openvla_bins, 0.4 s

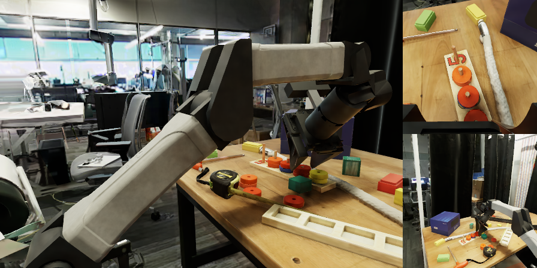R 229 70 589, -18 51 84, 97 -7 25, 50. Camera 234, -2 -98 -20

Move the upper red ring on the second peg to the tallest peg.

128 131 129 126 129 130 170
